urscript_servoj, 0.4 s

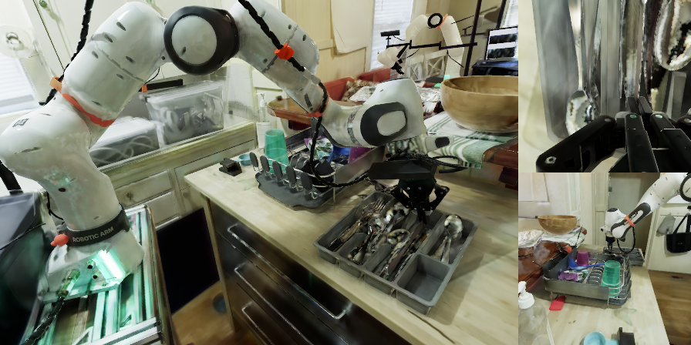R joints -12 51 -5 -81 -18 143 -23, 731 -255 45, 11 -30 -95, -34 88 -32, 2. Camera 172 -647 495, 30 84 -44, 92 -38 -10
servoj([-0.2109, 0.8937, -0.0957, -1.4188, -0.3093, 2.4896, -0.4094])
rq_move(249)

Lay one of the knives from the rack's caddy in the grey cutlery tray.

servoj([-0.2238, 0.9059, -0.0844, -1.4106, -0.3025, 2.4816, -0.3918])
rq_move(255)
